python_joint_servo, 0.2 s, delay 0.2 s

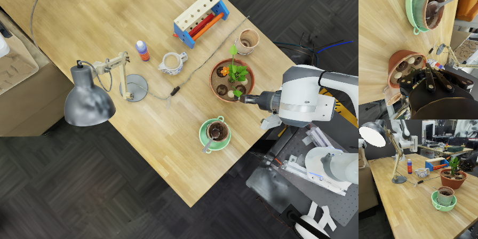R joints 30 3 -25 -147 144 161 -91, 499 38 180, 67 23 -71, 47 61 64, 0. Camera 578 331 1051, 6 -7 -100, -77 -64 0
arm.servo_j([0.520, 0.056, -0.436, -2.572, 2.516, 2.818, -1.581])
arm.gripper.move(0.000)

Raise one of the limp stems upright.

arm.servo_j([0.487, 0.001, -0.446, -2.562, 2.337, 2.870, -1.423])
